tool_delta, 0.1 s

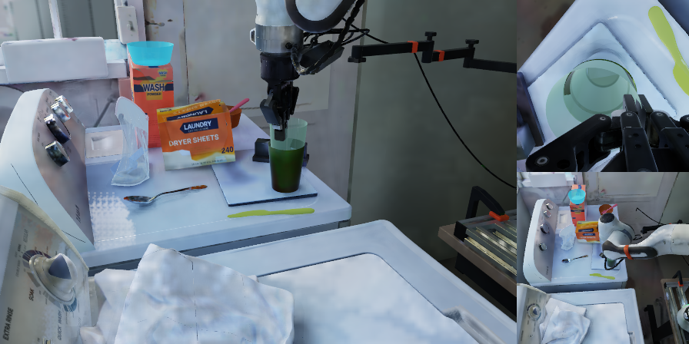R 45 302 907, 3 100 6, -46 7 -89, 4. Camera 445, 0 39 92, 100 0 0

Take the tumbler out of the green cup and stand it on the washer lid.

R499500498500500500496
